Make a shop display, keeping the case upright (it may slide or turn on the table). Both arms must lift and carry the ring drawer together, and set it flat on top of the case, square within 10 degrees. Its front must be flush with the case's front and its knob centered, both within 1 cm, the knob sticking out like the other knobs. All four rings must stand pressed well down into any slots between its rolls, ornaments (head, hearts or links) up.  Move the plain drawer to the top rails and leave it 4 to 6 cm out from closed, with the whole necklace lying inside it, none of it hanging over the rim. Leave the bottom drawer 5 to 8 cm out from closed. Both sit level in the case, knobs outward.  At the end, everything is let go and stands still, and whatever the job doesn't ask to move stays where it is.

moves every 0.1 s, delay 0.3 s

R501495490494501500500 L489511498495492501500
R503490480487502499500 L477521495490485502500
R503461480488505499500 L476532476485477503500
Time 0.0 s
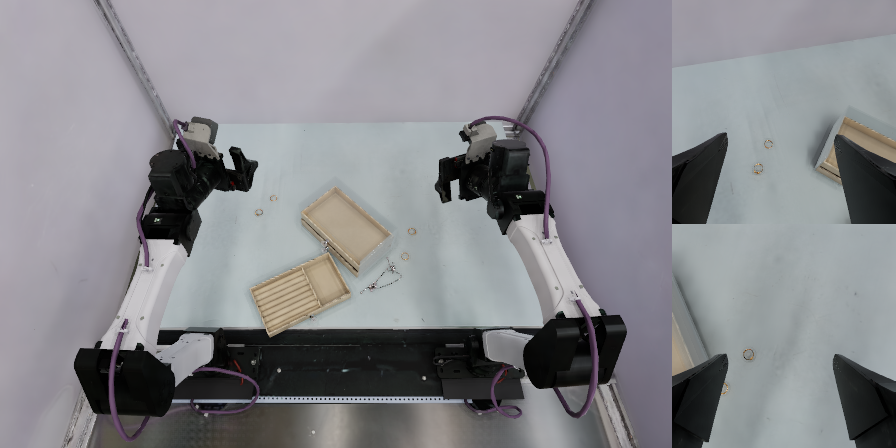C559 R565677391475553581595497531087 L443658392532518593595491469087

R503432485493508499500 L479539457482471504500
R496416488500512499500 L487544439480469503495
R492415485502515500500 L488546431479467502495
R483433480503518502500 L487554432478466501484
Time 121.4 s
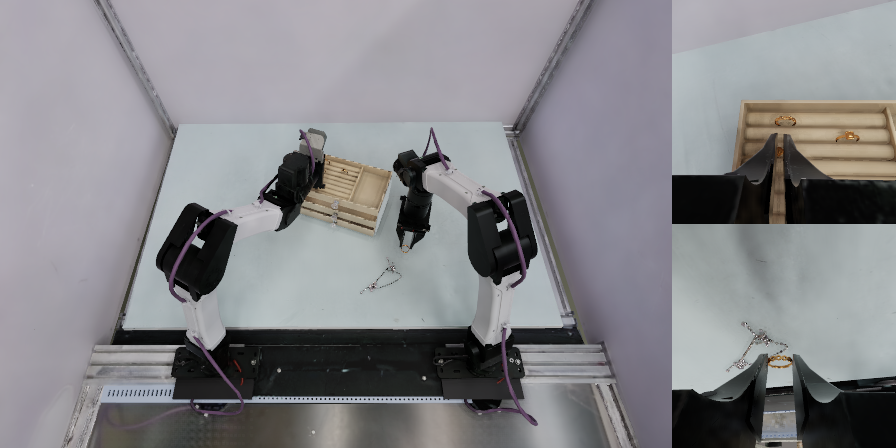C559 R542722371498600494597501475020 L487697421532524592595501467004

L502506502496500500500
L502506502496500500500
L502506502497500500500
L503506501
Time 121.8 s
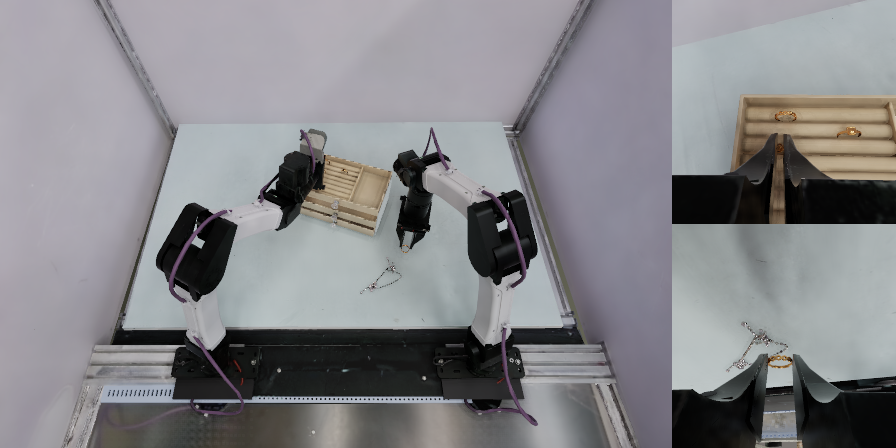C559 R542722371498600494597501475020 L487698421531527591595501467004

L503506501
L502506501
L501506502
L501506501
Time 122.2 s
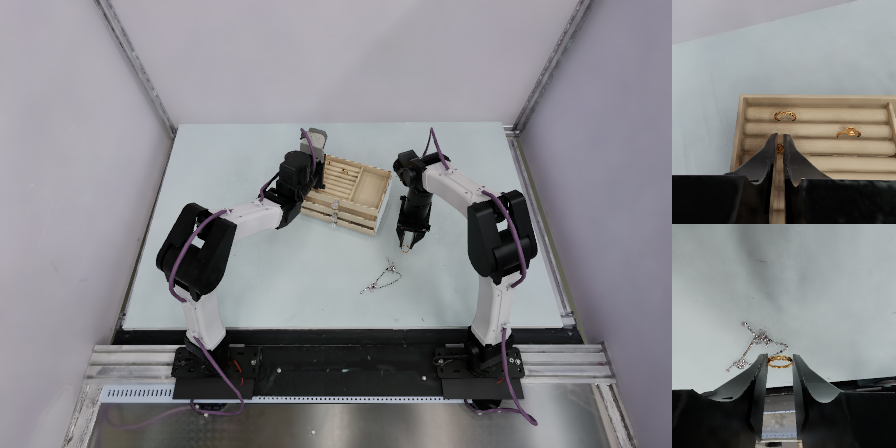C559 R542722371498600494597501475020 L487698421531528591595500468004

L501505500
L501505499
L500504499
L500504499
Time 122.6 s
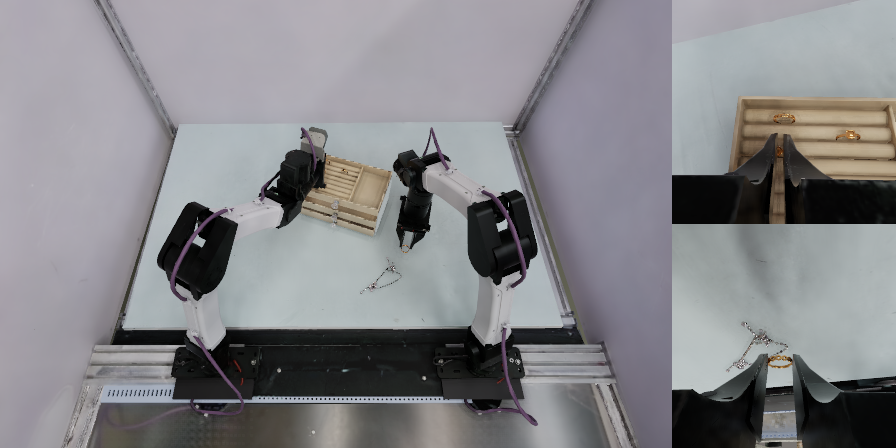C559 R542722371498600494597501475020 L487698421531528591595499468004

L500504499
L500504499
L500504499
L500504499
L500504499
L500504499
L500504499
L499504499
L500494501504500499500
L500483502508500498500
L501482502508500498500
L500482502508500498500
L503479509509500498500
L507475516510500497500
L510476523509500497500
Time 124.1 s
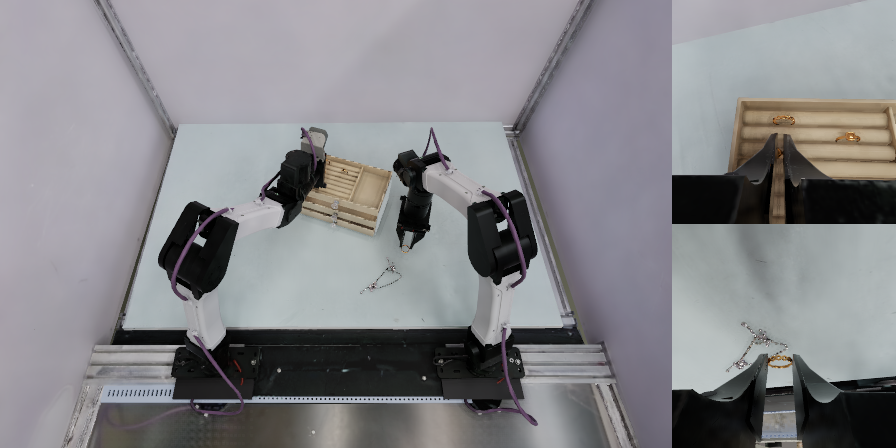C559 R542722371498600494597501475020 L487698422531528591595499468004

L512477527509500497500
L508477520508500498500
L505478511507500498500
L502480504505500499500
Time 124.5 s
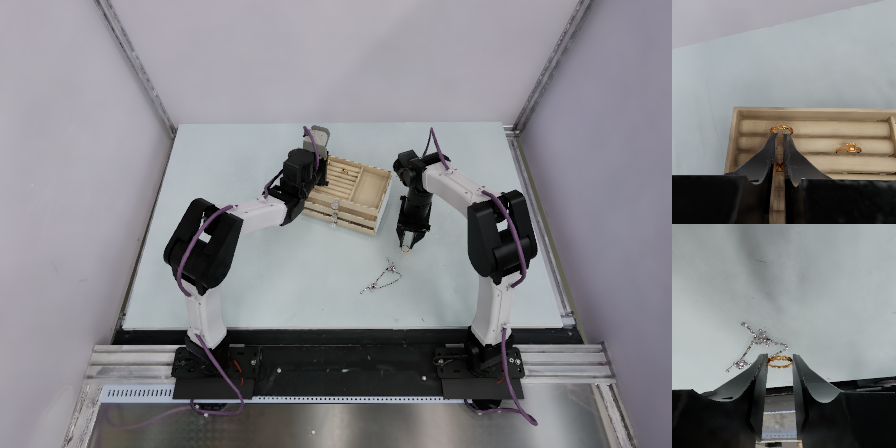C559 R542722371498600494597501475020 L489699425531526591595499468004

L501482503504501499500
L500486502502501500500
L500489501501501500500
L499491500500500501500
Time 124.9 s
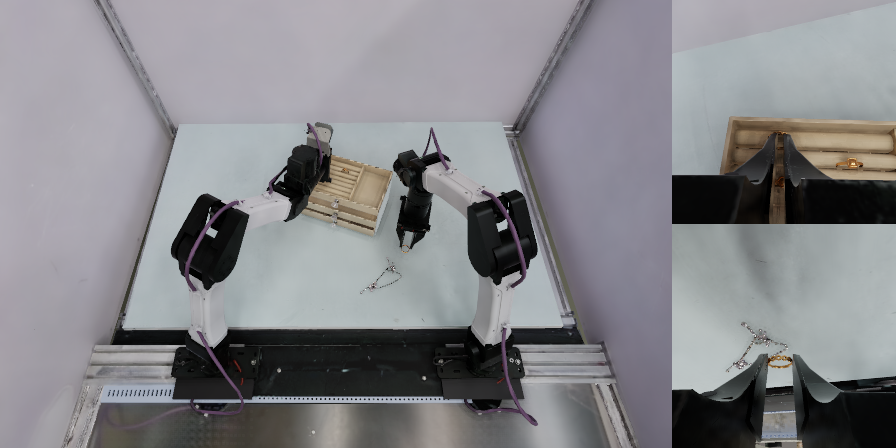C559 R542722371498600494597501475020 L491700428531526591595499468004

L499494500500500501500
L499496500499500501500
L499498500498500501500
L499498501
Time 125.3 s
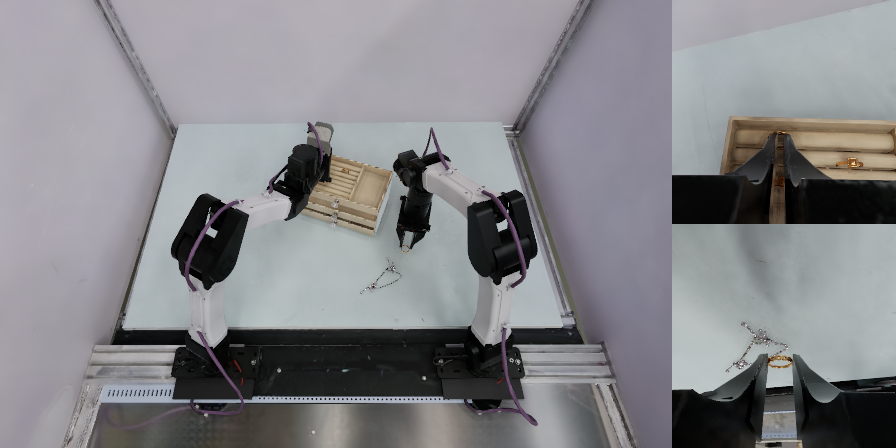C559 R542722371498600494597501475020 L491700428531528591595499468004

L499499501
hold
hold
L499498501
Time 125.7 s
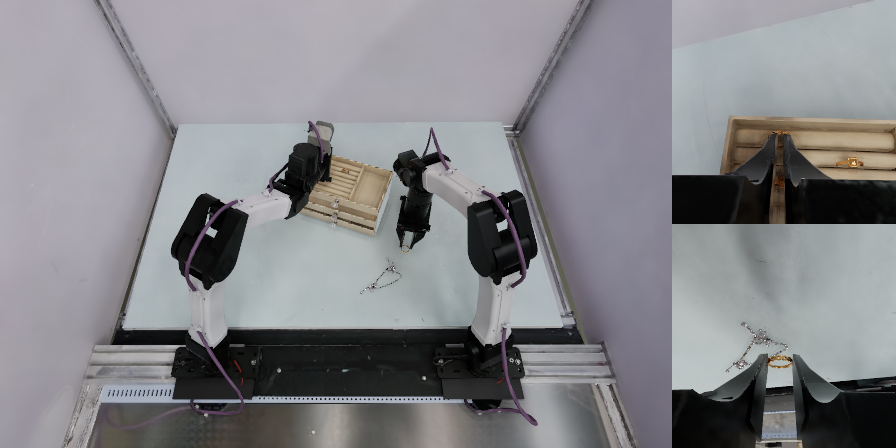C559 R542722371498600494597501475020 L491700428531529590595500468004

L499498501
hold
hold
hold
hold
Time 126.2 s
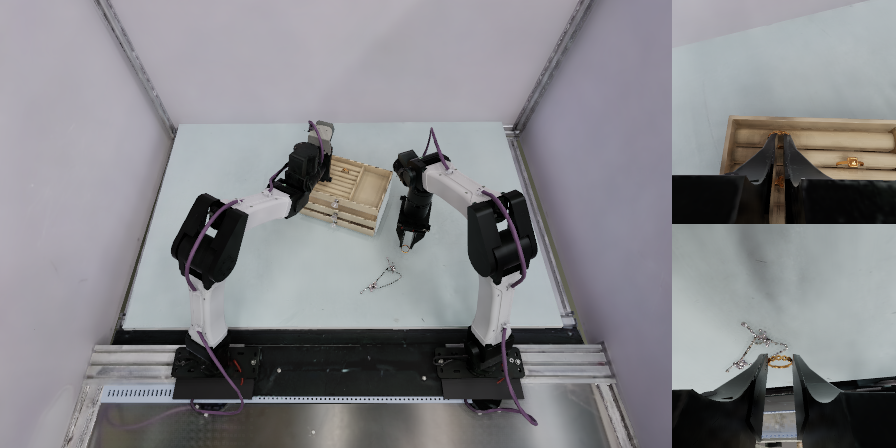C559 R542722371498600494597501475020 L491700428531530590595500468004

L499498501
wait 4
L499497499499500500500
L498497496
L498493495498500501500
L497489493
L497485494499500501529
L498481495500500500529
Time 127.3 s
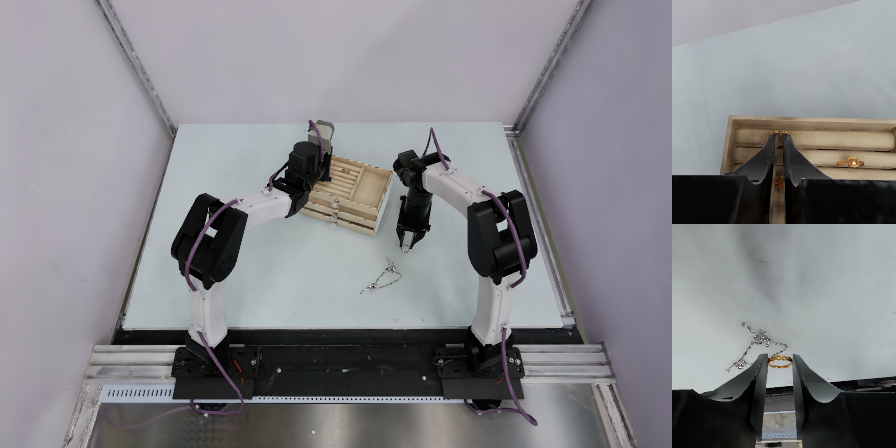C559 R542722371498600494597501475020 L491700428531531590595500467004

L499478498501500499521
L500474501503500498500
L500474501504500498500
L500474501505499498500
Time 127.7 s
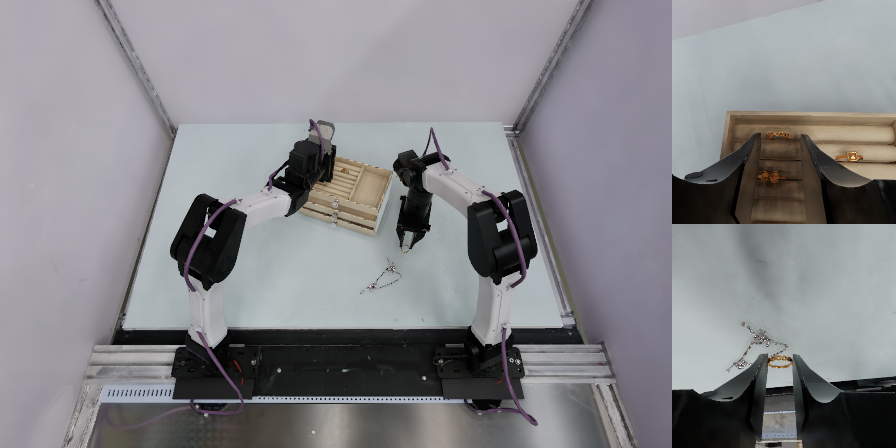C559 R542722371498600494597501475020 L491701427531534589594500467032

L501473501506499497500
L501474501506499497500
L501474501506500497500
L501474501506500497500
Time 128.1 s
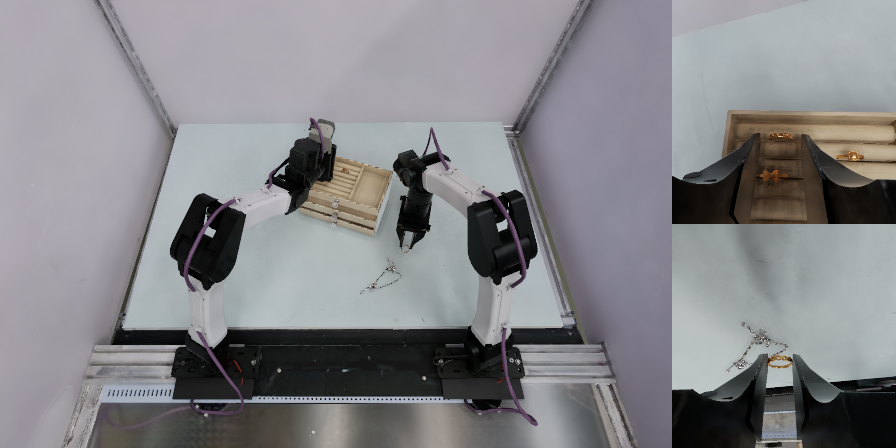C559 R542722371498600494597501475020 L490701427531536588594500467032

L501474501506500497500
L501475501505500497500
L501481502505500498500
L502489502503500498500
L502497502
L502500502
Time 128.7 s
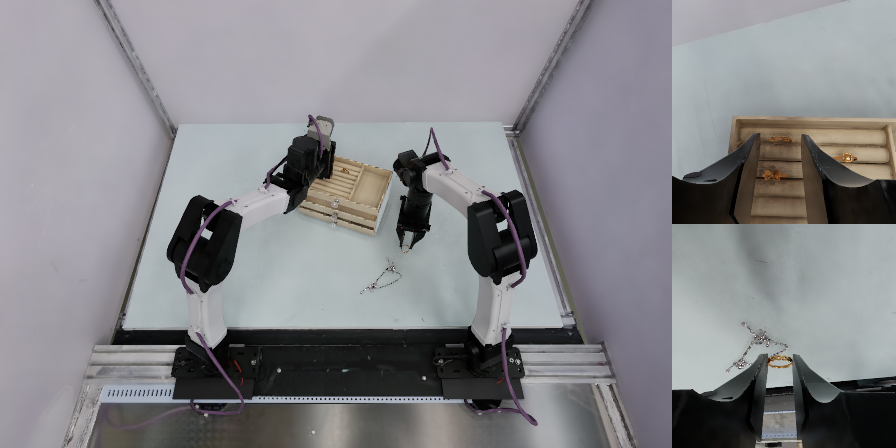C559 R542722371498600494597501475020 L490697427531534589594500467032

L502500502
L501500502
L501502501
L501503501
